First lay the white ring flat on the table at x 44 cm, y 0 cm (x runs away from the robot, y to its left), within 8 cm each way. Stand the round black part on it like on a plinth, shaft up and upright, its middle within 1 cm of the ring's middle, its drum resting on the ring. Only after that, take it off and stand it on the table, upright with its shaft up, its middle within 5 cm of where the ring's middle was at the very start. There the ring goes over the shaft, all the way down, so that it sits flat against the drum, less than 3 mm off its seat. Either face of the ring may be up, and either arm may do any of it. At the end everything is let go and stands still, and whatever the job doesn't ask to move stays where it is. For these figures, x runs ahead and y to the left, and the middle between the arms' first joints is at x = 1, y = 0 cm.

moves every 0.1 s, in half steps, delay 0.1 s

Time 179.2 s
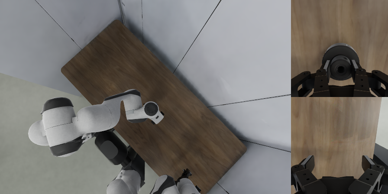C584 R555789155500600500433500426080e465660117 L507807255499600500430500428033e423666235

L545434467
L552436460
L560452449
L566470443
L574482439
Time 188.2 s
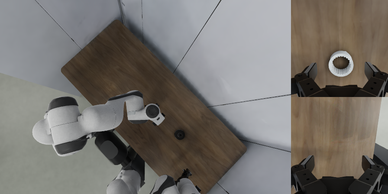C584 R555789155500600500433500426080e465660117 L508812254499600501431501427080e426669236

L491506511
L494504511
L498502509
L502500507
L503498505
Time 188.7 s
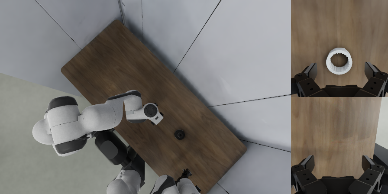C584 R555789155500600500433500426080e465660117 L506813254499600501431501427080e426669237

L505498507
L505498507
L503498505
L505498504
L504498501
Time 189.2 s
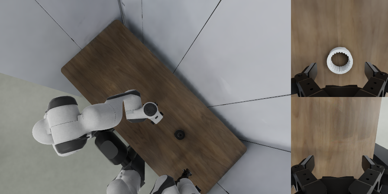C584 R555789155500600500433500426080e465660117 L506813255500600500431500428080e426669237

L504498501
L504498501
L503498500
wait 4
L501514498
L501524498
L501532498
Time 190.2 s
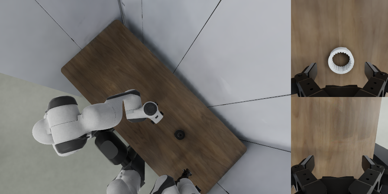C584 R555789155500600500433500426080e465660117 L507813255500600500431500428080e426669237

L501534498
L503534500
L504532501
L506530502
L506528502
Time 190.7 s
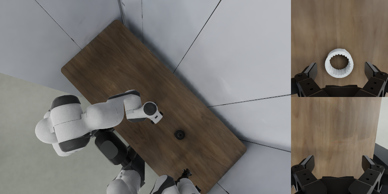C584 R555789155500600500433500426080e465660117 L506817255500600499431499428080e429670238

L506526502
L506522502
L506516502
L506512502
L506510502
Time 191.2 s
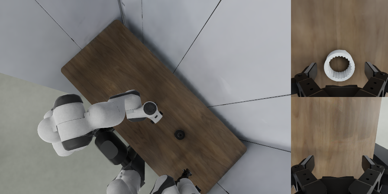C584 R555789155500600500433500426080e465660117 L506819255500600498431499428080e431672239

L506510502
L504510501
L504508501
L503506500
L503504500
hold
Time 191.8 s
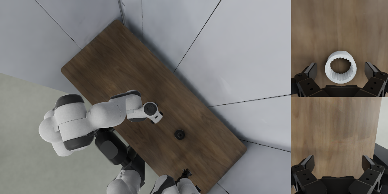C584 R555789155500600500433500426080e465660117 L507821255500600499430500428080e432672239

hold
hold
hold
hold
L498498499500500500460
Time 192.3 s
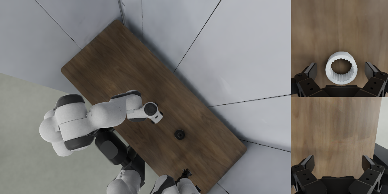C584 R555789155500600500433500426080e465660117 L507821255500600500431500428080e432673239

L498498499500500500460
L498498499500500500460
L498498499500500500460
L498498499500500500460
L498498499500500500460
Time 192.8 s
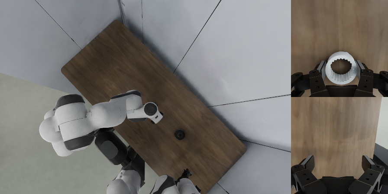C584 R555789155500600500433500426080e465660117 L507821255500600500431500428048e432673239

L498498499500500500460
L498498499500500500460
L498498499500500500460
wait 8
L498474499
L498450499
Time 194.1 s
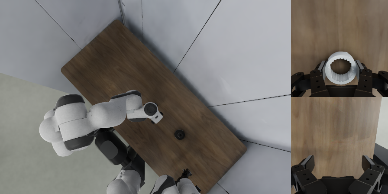C584 R555789155500600500433500426080e465660117 L507821255500600500431500428047e431672239

L521426481500500497490
L540408461
L557420443498500496490
L568438434497500495490
L573460433495498493490
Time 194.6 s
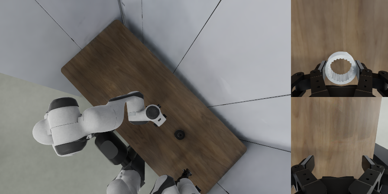C584 R555789155500600500433500426080e465660117 L514808251505600502430505429047e427669235

L554480451494498498490
L557490453494498498490
L564496451494498498490
L577498444493498496490
L565504453494498498490
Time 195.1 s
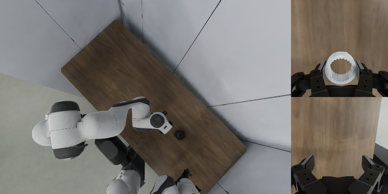C584 R555789155500600500433500426080e465660117 L524802241511599502430509429047e427668232

L569506451494498498490
L573506449495498496490
L583502447497498495490
L570504456
L573506456498500496490
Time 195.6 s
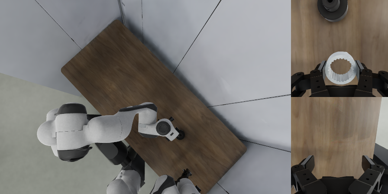C584 R555789155500600500433500426080e465660117 L536800231515599500431511428047e432671230

L577508457498500496490
L584506452497500495490
L572508463
L568514465498500499490
L561518470498500499490
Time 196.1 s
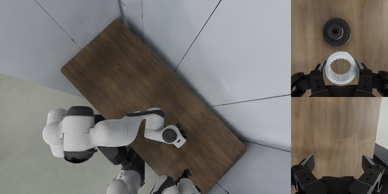C584 R555789155500600500433500426080e465660117 L547798222520598499432514428047e437675228

L557520475
L552520478500498500490
L545518483
L536518491
L528520495
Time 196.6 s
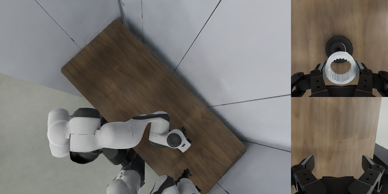C584 R555789155500600500433500426080e465660117 L555799217523597498432515428047e442678227

L524524499
L521528499
L521528499502500504490
L520530498
L518526500
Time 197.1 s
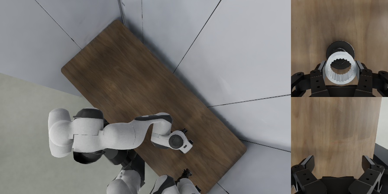C584 R555789155500600500433500426080e465660117 L558801215523597499432515428047e444680226

L514520501
L515516504
L512514505
L511512506
L511512506
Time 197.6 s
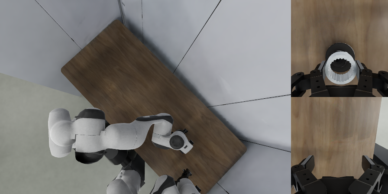C584 R555789155500600500433500426080e465660117 L559803214523597499432515428047e446682226

L509512505
L506510502
L503506500
hold
hold
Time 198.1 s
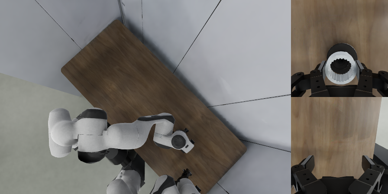C584 R555789155500600500433500426080e465660117 L560805215522598499432514428047e447684226

L497496500
L499496502
L497496500
L497498500
L497498500
L497498500
L497498500
L497498500
L497506503
L497514503
L497516503
L499518502
L500520500
L504518498
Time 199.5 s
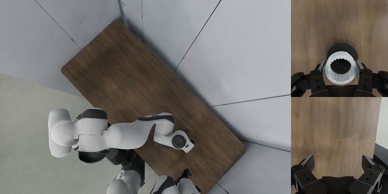C584 R555789155500600500433500426080e465660117 L560805216521598499432514428047e448684226

L507516498
L511514499
L514514499
L515514497
L515516497
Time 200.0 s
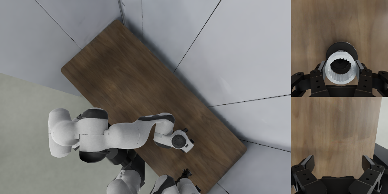C584 R555789155500600500433500426080e465660117 L559807216520598500432514428047e448685226

L515516497
L515516497
L515514497
L514512499
L514510499
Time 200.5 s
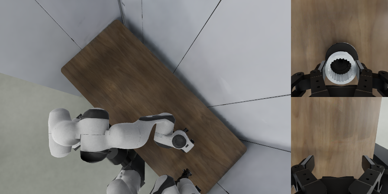C584 R555789155500600500433500426080e465660117 L560808216520598500432514428047e449685226

L514510499
L513508497
L510508498
L506504499
hold
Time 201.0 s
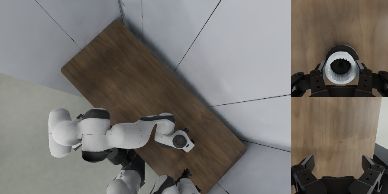C584 R555789155500600500433500426080e465660117 L561809215521598499432514428047e450687226

hold
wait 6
L497500500499500507490
L497502500502500517490
L498506499501500524490
L503510497500500528490
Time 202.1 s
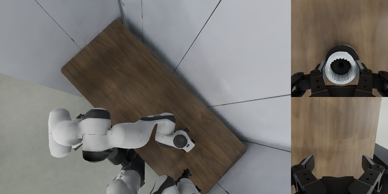C584 R555789155500600500433500426080e465660117 L561809216519598500432513428047e451688226

L505516494500500528490
L506520492497502529490
L506526489497502523490
L506528487495502519490
L503526487494502513490
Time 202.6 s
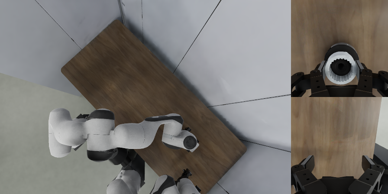C584 R555789155500600500433500426080e465660117 L562810217505600503431505427047e454692226

L501524486494502511490
L500516487494502508490
L497508487494502508490
L497504487494502508490
L495502488494502508490
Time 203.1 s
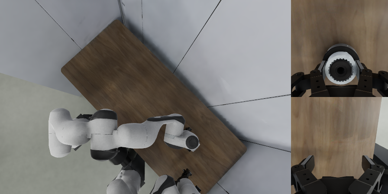C584 R555789155500600500433500426080e465660117 L562813217503600503431504427047e456695226

L495504488495504506490
L495504488493504505490
L496504486493502505490
L498502490495502503490
L498502496
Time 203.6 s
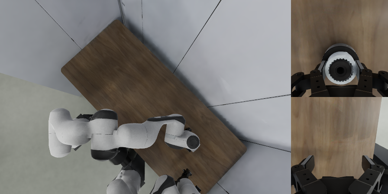C584 R555789155500600500433500426080e465660117 L562814216500600501431501428047e457695226

hold
hold
hold
hold
L499500502500500500533
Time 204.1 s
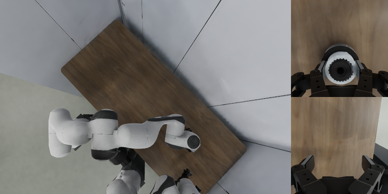C584 R555789155500600500433500426080e465660117 L562814215500600500430500428047e457696226

L499500502500500500533
L499500502500500500533
L499500502500500500526
L500498500500500500517
L500498500500500500509
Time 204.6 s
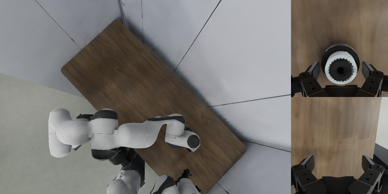C584 R555789155500600500433500426080e465660117 L562814215500600500430500428075e457696226

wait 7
L500478500
L500458500
L499420502
L497388500
L494374501
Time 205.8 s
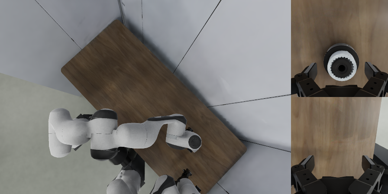C584 R555789155500600500433500426080e465660117 L563809215500600500430500428080e456694226

L492376501
L489416501
L487456500
L488488498
L488506498
